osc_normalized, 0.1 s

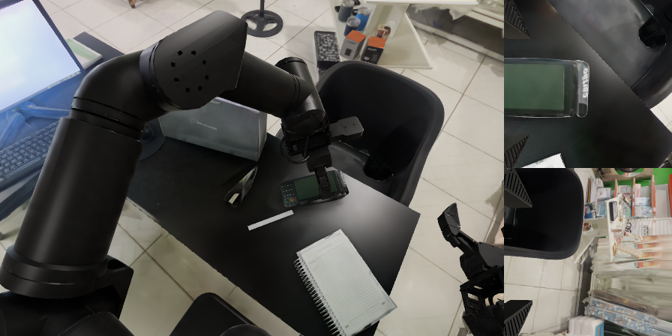R 608 -233 185, 94 20 -29, 20 -98 -1, 108. L 534 104 75, 13 -21 -97, -71 -70 6, 108. Camera 129 50 763, 42 29 -86, 58 -82 0

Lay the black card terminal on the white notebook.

[0.000, 0.000, 0.000, 0.000, 0.000, 0.000, -1.00, -0.002, -0.018, -0.079, 0.002, 0.004, -0.001, -0.97]
